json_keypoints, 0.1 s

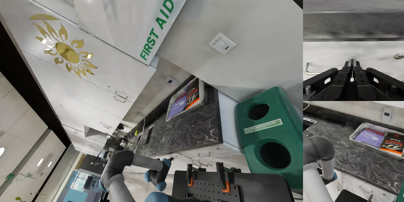R 333 551 103, 71 0 -71, 0 -100 0, 1. Camera 59 -550 767, 57 79 -22, 24 -42 -88
{"arm": {"points": [248.4, 550.8, 187.7, 333.5, 561.3, 103.1, 333.4, 540.1, 103.1]}}

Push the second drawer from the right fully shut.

{"arm": {"points": [250.5, 551.0, 187.2, 335.7, 560.8, 102.6, 335.6, 540.8, 102.6]}}
